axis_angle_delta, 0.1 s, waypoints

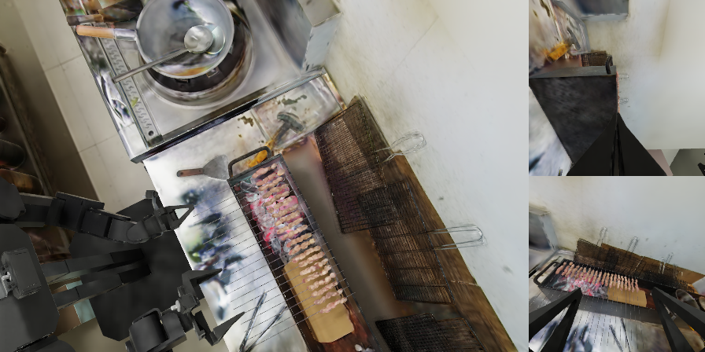R 428 -226 534, 94 -2 -33, 8 -95 29, 99. L 386 20 254, 100 -1 0, 0 -4 100, 1. Camera 561 -148 1289, 7 15 -99, 89 -45 -1

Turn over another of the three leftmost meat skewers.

left position: 0.0 0.0 2.0; rotation: -0.68 -0.68 -0.27 0.3; gripper: 0.0
